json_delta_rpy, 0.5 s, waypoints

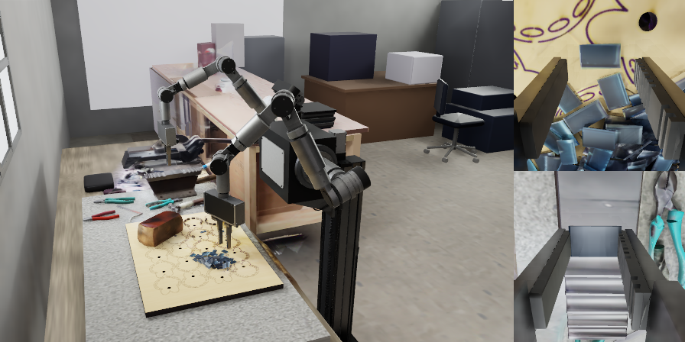R 483 -463 163, 0 1 -100, -6 100 1, 24. L 406 145 55, 0 0 -100, -41 91 0, 34. Base. Head 0 51. Camera 795 1514 835, -33 -88 -34, -94 35 0

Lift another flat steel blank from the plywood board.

{"right": {"position": {"x": -0.9, "y": 0.9, "z": -13.1}, "rotation": {"roll": 0.0, "pitch": 0.0, "yaw": -0.1}, "grip": 0.19}, "left": {"position": {"x": 0.9, "y": -0.5, "z": -8.5}, "rotation": {"roll": -0.1, "pitch": -0.2, "yaw": 1.2}}, "base": {"forward": -0.1, "left": -0.1, "turn_left": 0.0}, "head": {"pan": 0.0, "tilt": -0.1}}
